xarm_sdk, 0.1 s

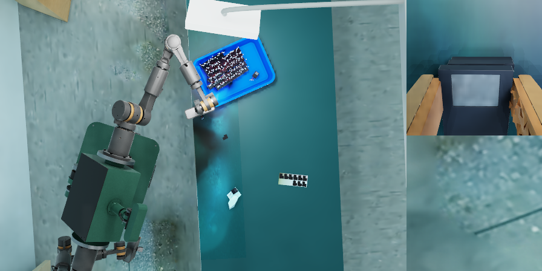R 307 -417 -416, 16 0 -99, 0 -100 0, 72. L 444 506 26, 0 0 -100, 79 61 -1, 24. Base. Camera 510 452 1976, -1 -3 -100, 95 31 -2
right.set_servo_cartesian([306.5, -416.7, -416.2, -179.9, -9.1, 0.0])
right.set_gripper_position(849)
left.set_servo_cartesian([443.7, 506.2, 26.3, -179.7, 0.0, 127.7])
left.set_gripper_position(278)
base.move(0.0, 0.0, 0.0)

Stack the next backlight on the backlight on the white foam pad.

right.set_servo_cartesian([306.7, -416.5, -416.2, -179.9, -9.1, -0.1])
left.set_servo_cartesian([449.7, 498.7, 40.8, -179.5, 0.2, 126.3])
left.set_gripper_position(238)
base.move(0.0, 0.0, 0.1)
